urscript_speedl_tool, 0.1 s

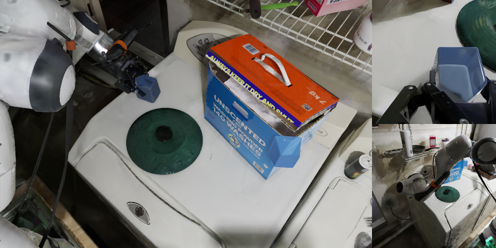R -136 766 631, 69 65 -30, -38 -3 -93, 60. Camera 801, 0 85 53, 100 0 0

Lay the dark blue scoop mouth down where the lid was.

speedl(in_tool([0.001, -0.006, -0.002, 0.00, 0.00, 0.00]), a=5)
rq_move(200)
